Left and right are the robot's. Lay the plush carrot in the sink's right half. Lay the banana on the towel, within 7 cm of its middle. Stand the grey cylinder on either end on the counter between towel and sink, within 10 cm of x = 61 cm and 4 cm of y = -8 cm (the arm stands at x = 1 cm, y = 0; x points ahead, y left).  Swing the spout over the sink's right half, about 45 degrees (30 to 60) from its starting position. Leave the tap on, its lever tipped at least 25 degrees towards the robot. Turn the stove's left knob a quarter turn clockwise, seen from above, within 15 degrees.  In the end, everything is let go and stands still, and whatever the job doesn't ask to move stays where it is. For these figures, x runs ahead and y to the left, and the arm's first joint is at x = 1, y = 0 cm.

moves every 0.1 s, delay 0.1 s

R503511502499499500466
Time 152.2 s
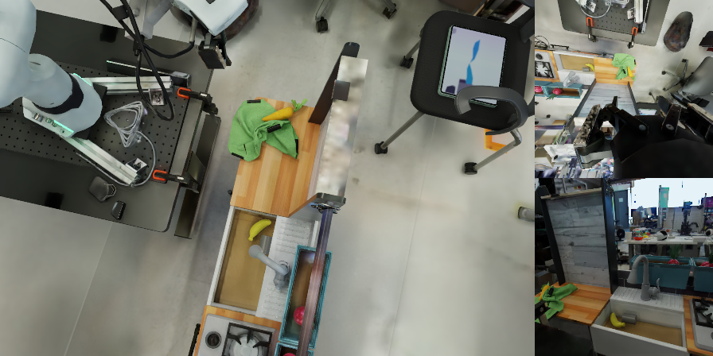C579 R482659344517598508508491599085e351593353

R506523504499498500466
R510536506498497499468
R513545508498496499478
R514549509497495499489
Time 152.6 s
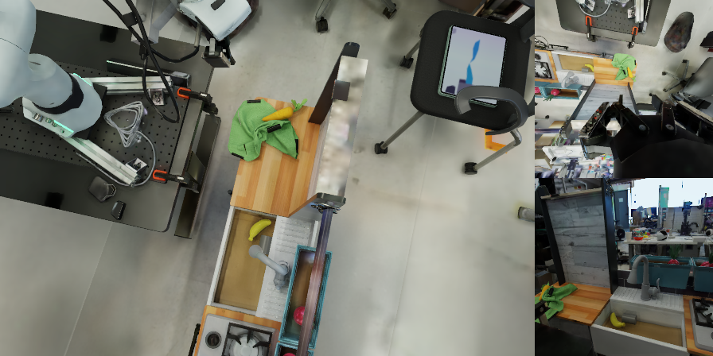C579 R483665345516598508507491599058e353593353

R512538507497495499500
R512537506497495498500
R513537505497494498500
R513541505497494498500
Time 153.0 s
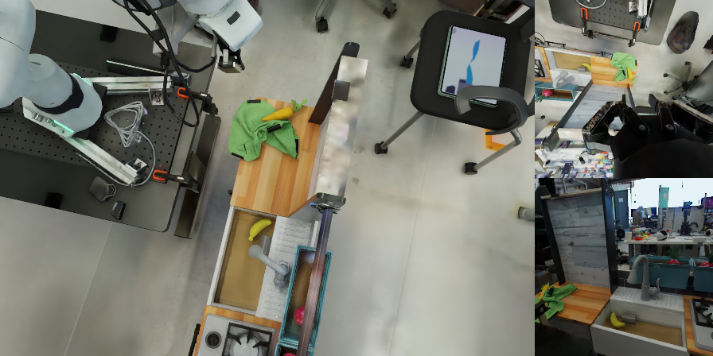C579 R486678348516599507505492600051e358593353

R511534504497495498500
R512536505497495498500
R513538505496494498500
R514542506496494498500
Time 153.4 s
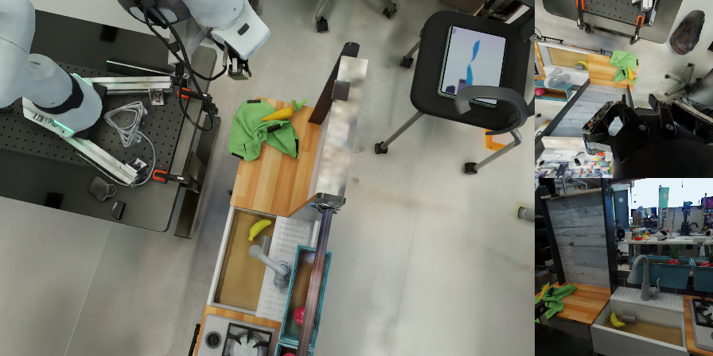C579 R489689350516599506501494600051e363593353

R511535505497494498500
R512537506497494498500
R513538505497494498500
R514542506497494498500
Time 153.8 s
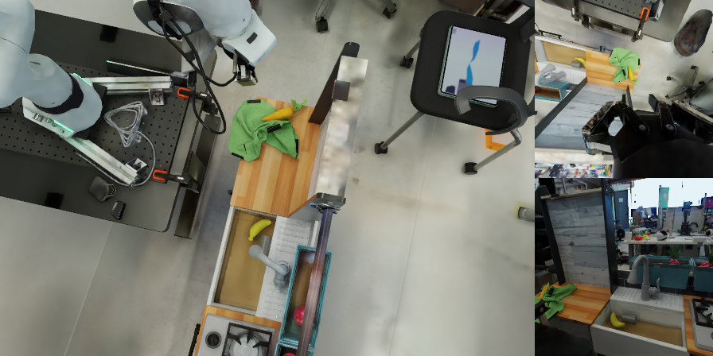C579 R491700352516599505498496600051e370593352

R512535505497495498500
R513537506497495498500
R514538506497494498500
R515542508497494498500
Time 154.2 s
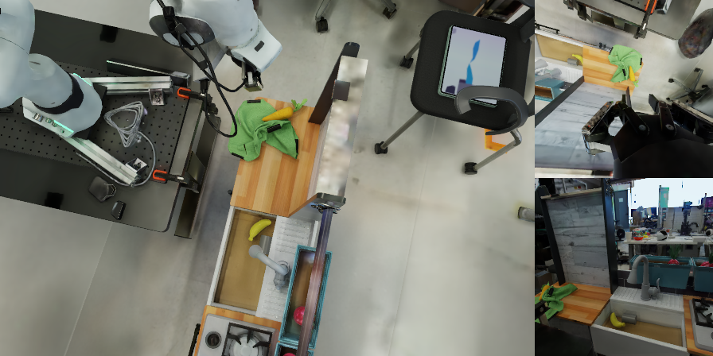C579 R495713354517598503494498600051e379595352

R512535507497495499500
R513537507497495499500
R514539507498496498500
R517542508498496498500
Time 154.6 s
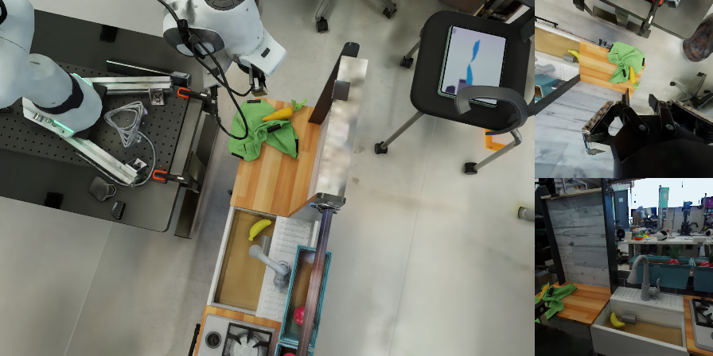C579 R496723355517599502489500599051e387597351

R515534507498497498500
R516536508498497498500
R519537509498497498500
R521541509498497498500
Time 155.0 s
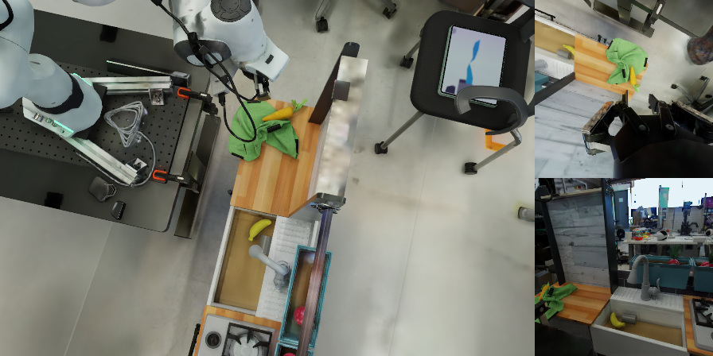C579 R498735357517598501485502599051e396601351

R519535507498498498500
R520537506498498498500
R521539506497498498500
R522543506497498498500
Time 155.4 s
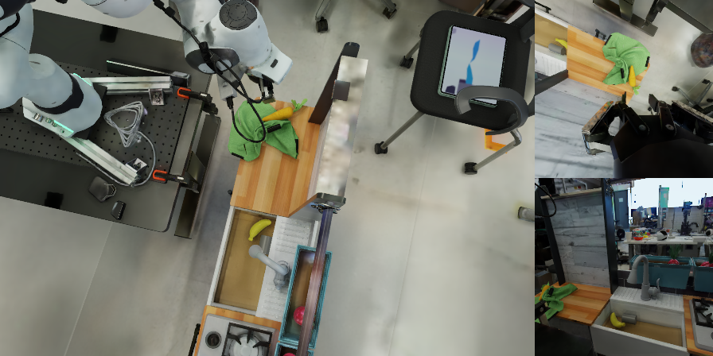C579 R501746360518598500481503598051e405606351

R519535506498498498500
R520538506498498498500
R521540505498498498500
R522542505497497498500
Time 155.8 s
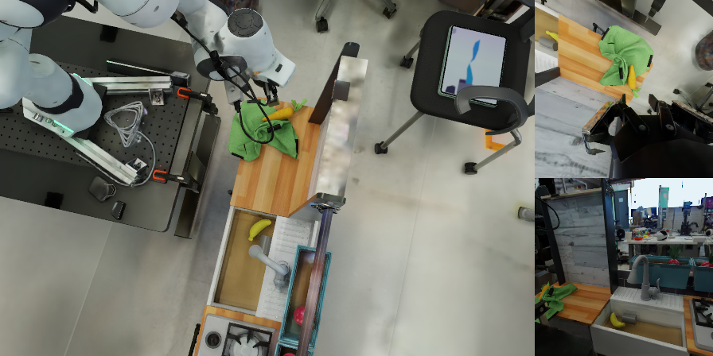C579 R504759362518598499478505597051e415613353

R520536505497498498500
R519533505497498498500
R518528504498498497500
R517524503498499497500
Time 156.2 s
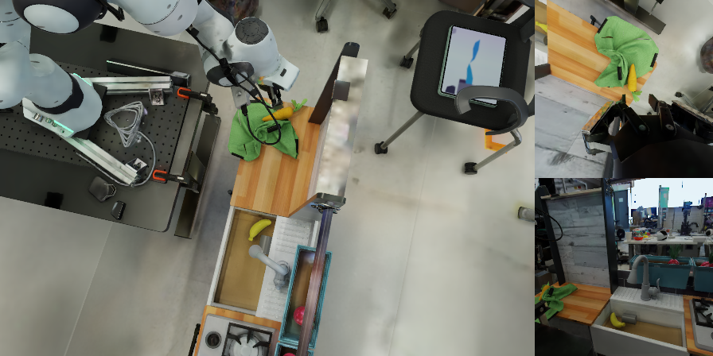C579 R507768364518598498475506597051e422620355

R516520502498499497500
R514517501
R513514501
R512511501
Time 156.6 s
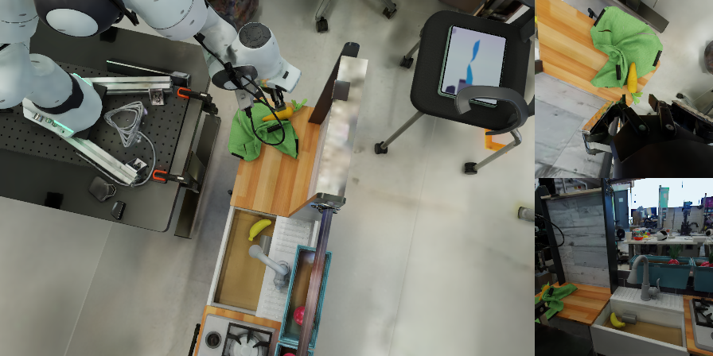C579 R509775365518598498474507596051e426625357

R512510501499499498500
R511509500
R511509500
R510507500
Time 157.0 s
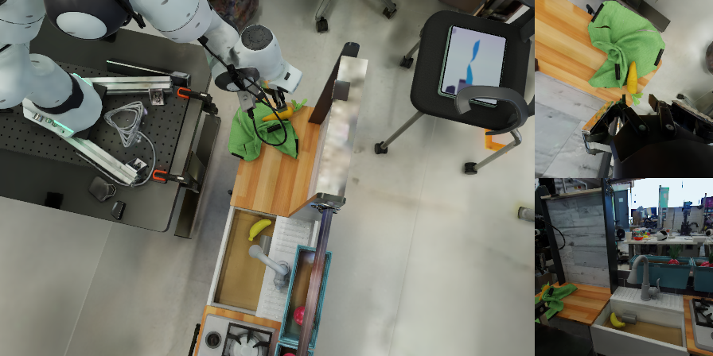C579 R510778365518598497473508596051e428628357

R509505500
R508502500
R508500500
R507499500
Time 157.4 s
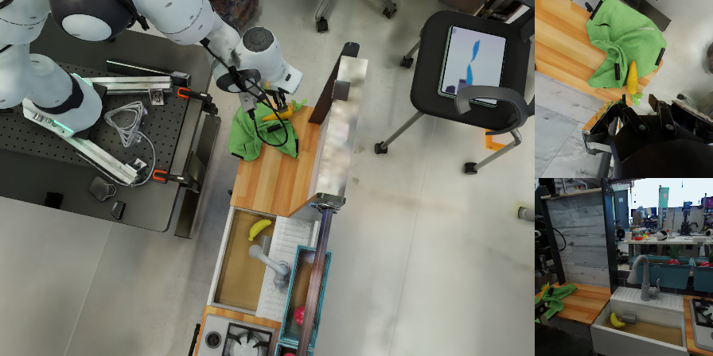C579 R511779365519598498473508596051e429629358

R506500499
R504501499
R502501499
hold
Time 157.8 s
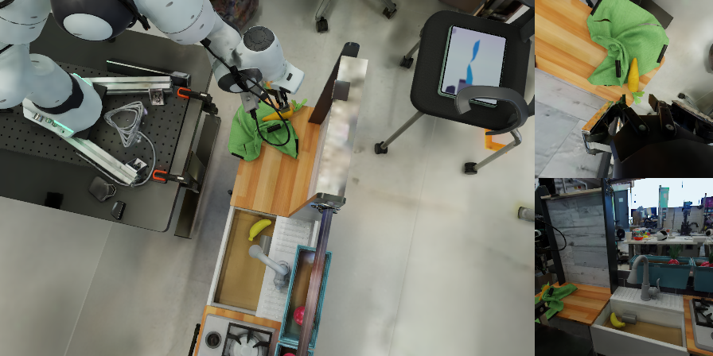C579 R512779365520598497473509596051e429629358

hold
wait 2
R501508501
R503516501
R507530502
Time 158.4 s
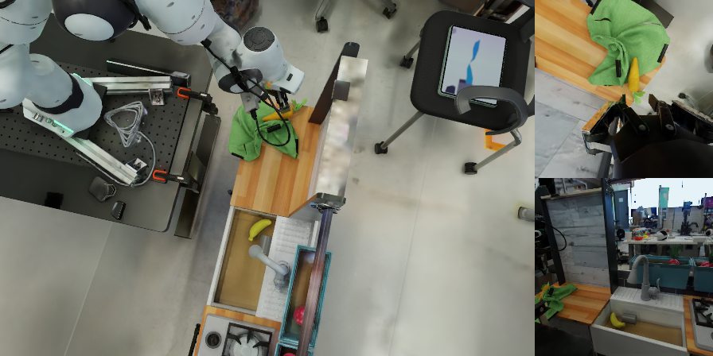C579 R512780365520598497473509596051e430631358

R510542502
R511540502
R512543502499499500500
R514543502
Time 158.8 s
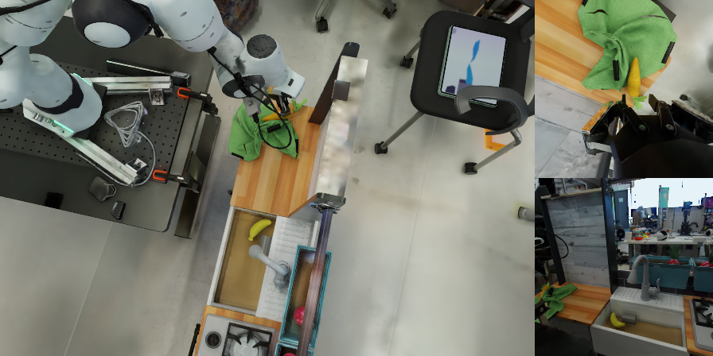C579 R514791366520598497472509596051e434639359

R513536501
R512529501
R510523500
R509519499
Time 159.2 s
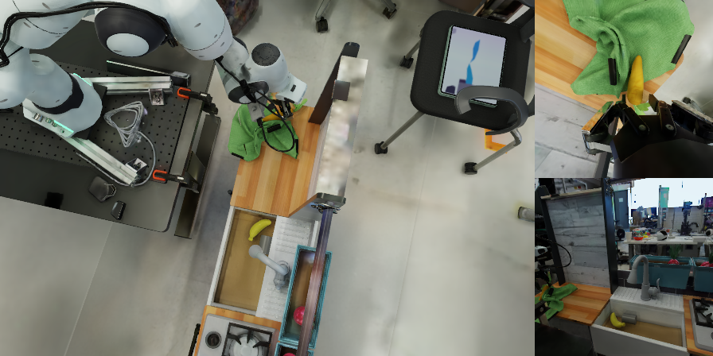C579 R516800366519598496472510595051e437647360

R507512500
R505507500
R504503500
R502500500
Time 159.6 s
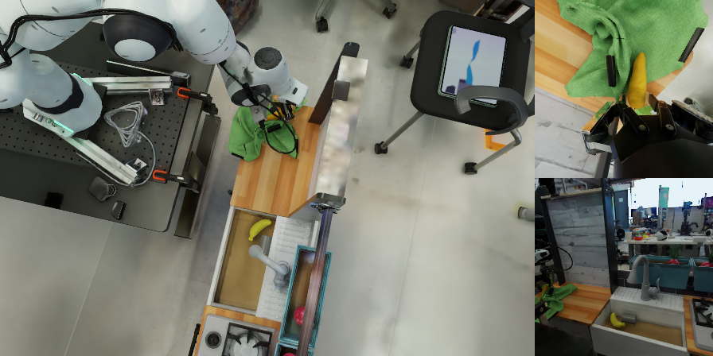C579 R517804366520598496471510595051e439651361

R502499500501501500460
R501500500501501500460
R500500500501501500460
R499501500501501500461
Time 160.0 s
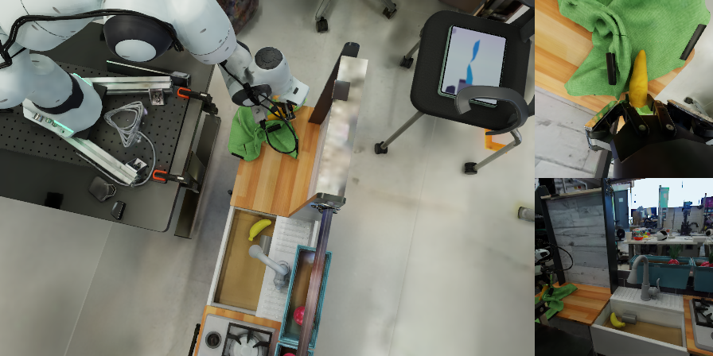C579 R518803366520598496472510595030e439652361

R499501499501501500471
R499501500500501500473
R499500500500500500473
R499500500500500500473
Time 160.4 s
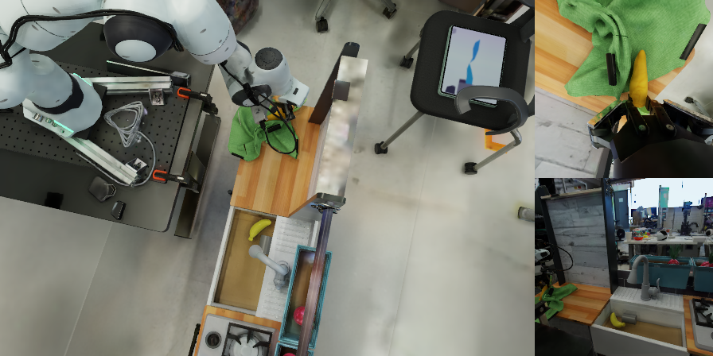C579 R518804366520598496472510596028e439652361

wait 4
R498487500
R497474499
R494450496
R490428494
R480416482
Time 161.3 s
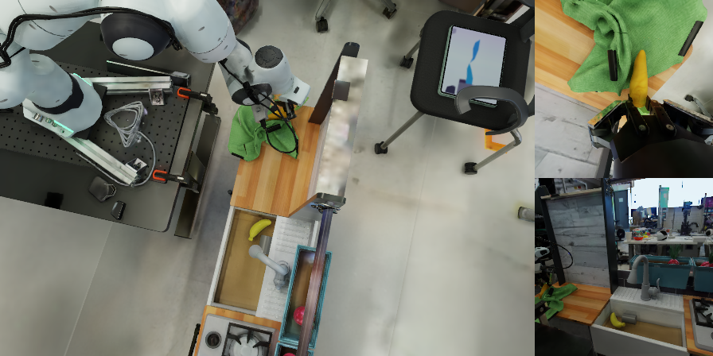C579 R520797366523597496473510596027e437646360

R476433482500499503490
R466435473499498504490
R468457480500498505490
R473472488500497505490
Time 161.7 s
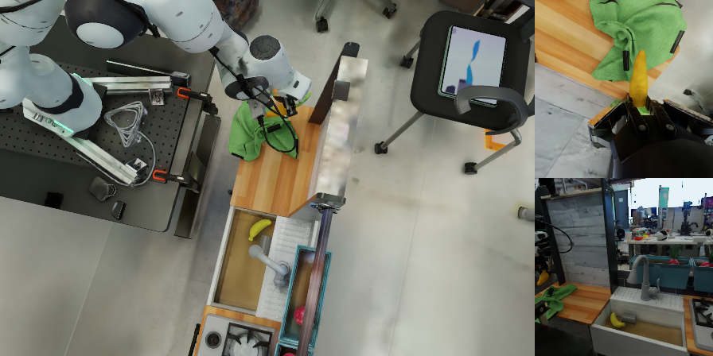C579 R517779359524597496475510596027e431633357

R479484497500497504490
R484491501499497504490
R487494503499497503490
R490494502499497503490
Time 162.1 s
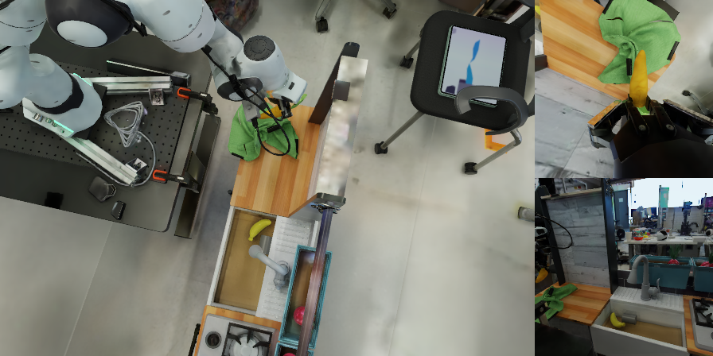C579 R514777358522597496475509596027e428629355

R492493501499498502490
R495493499
R497494498
R499497498
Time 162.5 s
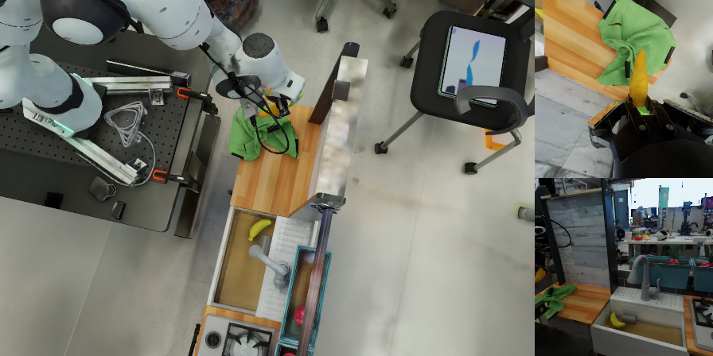C579 R512775359521598496473509596028e427627355

hold
R501502499
R501503499
R502503499
R502502499
R502502499
R502502500
R502502500
R502502500
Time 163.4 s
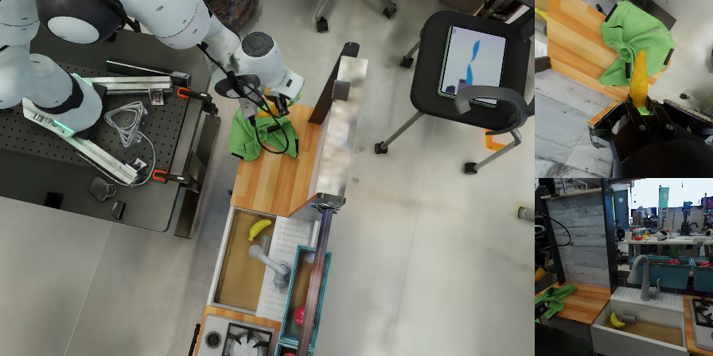C579 R512775358520598496472510596028e427626354

R497503490500497500490
R492503479500494501490
R486503466499490501490
R482503459499488501490
R480501457500487500490
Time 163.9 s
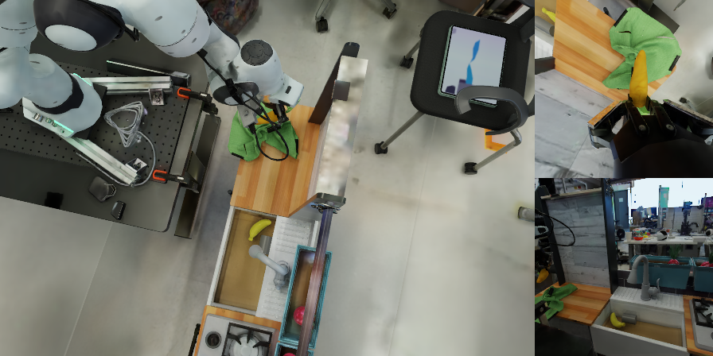C579 R509776351519598495467511594028e427626350

R484498469501490499490
R483496471501490499490
R482494471500488499490
R480494468500487499490
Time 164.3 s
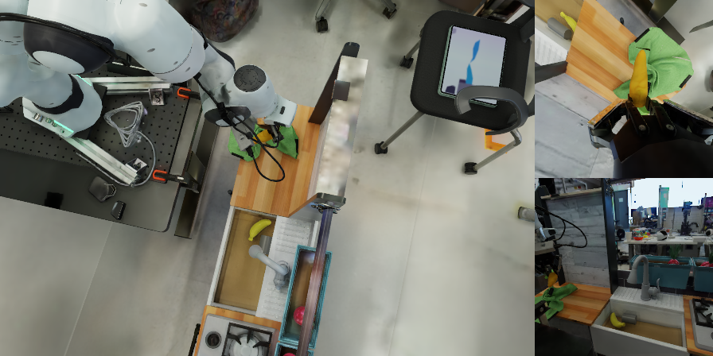C579 R504778338518598497458511590028e426626341

R483493474500489499490
R483493471500489499490
R482493470500489499490
R481493466500487499490
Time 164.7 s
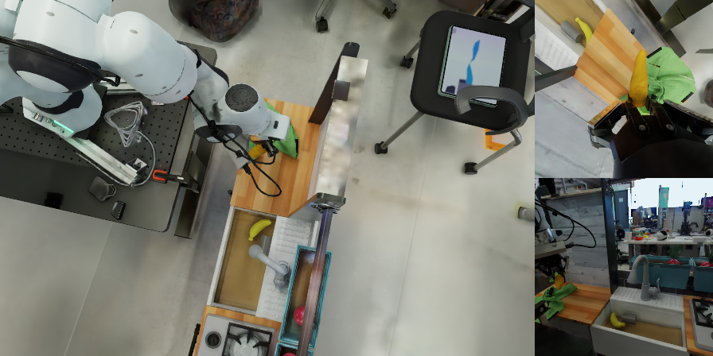C579 R499779328517599497448511585028e423625333

R484493472500490499490
R484493470500489499490
R483493470500489499490
R482494467500487499490
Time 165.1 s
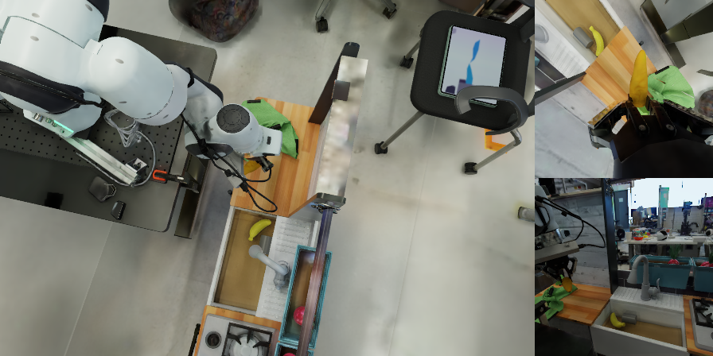C579 R494779317516599498439511579028e420625324

R484494472500490499490
R483494470499489500490
R483495469499489500490
R481496466499487501490
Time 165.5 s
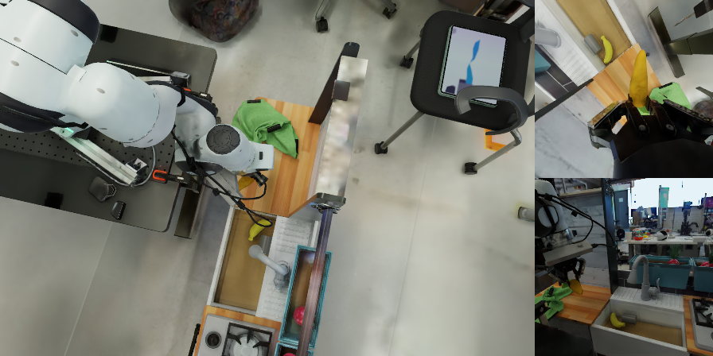C579 R489779306516599499432512572028e415625316

R484496472500490501490
R484497470500489501490
R484498468500489501490
R483500465499487501490
